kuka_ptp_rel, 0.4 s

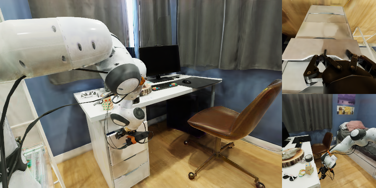R joints -9 84 41 -94 42 176 -132, 515 379 -190, 4 68 -74, -100 6 0, 76. Camera 126 -392 357, 57 77 -28, 79 -61 -7

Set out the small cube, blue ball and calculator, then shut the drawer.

PTP_REL {A1 2.46, A2 0.18, A3 -0.50, A4 1.99, A5 0.05, A6 -0.44, A7 1.92}
GRIP(75.2)
